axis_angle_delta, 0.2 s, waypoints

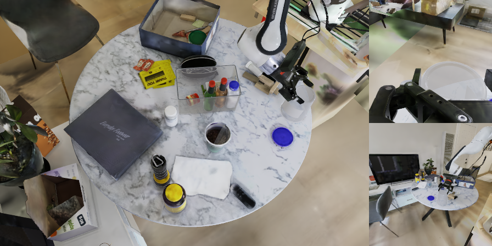R 441 232 143, -24 89 -39, 97 26 0, 88. Camera 1200 360 1094, -30 -33 -89, -74 67 0

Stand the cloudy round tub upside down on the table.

position: 0.1 -0.1 0.3; rotation: 0.06 0.03 -1.00 0.5
